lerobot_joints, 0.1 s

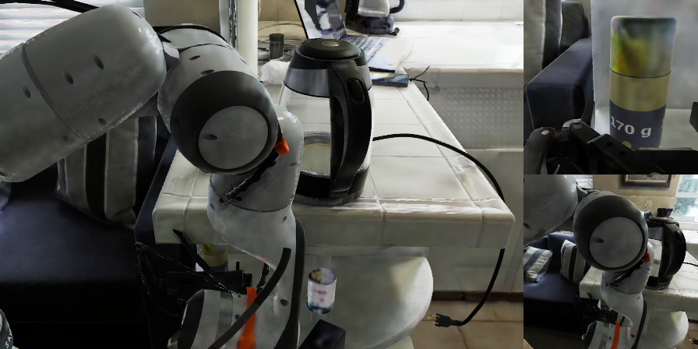R joints -45 64 7 -127 110 96 -13, 484 -44 72, 87 49 -7, 49 -87 0, 88. Camera -187 -509 753, 77 41 -49, 47 -88 0
{"j1.pos": -44.8, "j2.pos": 63.8, "j3.pos": 6.9, "j4.pos": -127.4, "j5.pos": 110.0, "j6.pos": 96.5, "j7.pos": -12.7, "grip.pos": 100}

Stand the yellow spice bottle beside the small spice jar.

{"j1.pos": -42.7, "j2.pos": 64.7, "j3.pos": 8.2, "j4.pos": -125.3, "j5.pos": 112.2, "j6.pos": 99.1, "j7.pos": -12.1, "grip.pos": 100}
